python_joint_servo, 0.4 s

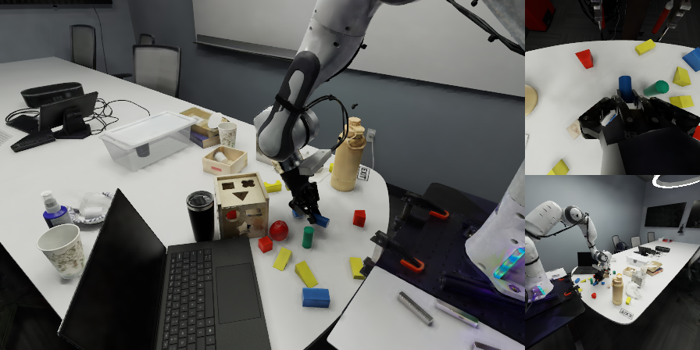R joints 7 51 -7 -111 2 128 -9, 418 -10 46, -56 -6 -83, -12 99 1, 29. Camera 120 598 609, 54 -65 -54, -76 -65 2
arm.servo_j([0.120, 0.886, -0.119, -1.938, 0.036, 2.227, -0.152])
arm.gripper.move(0.029)

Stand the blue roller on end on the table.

arm.servo_j([0.188, 0.736, -0.233, -2.045, 0.061, 2.130, 0.194])
arm.gripper.move(0.000)
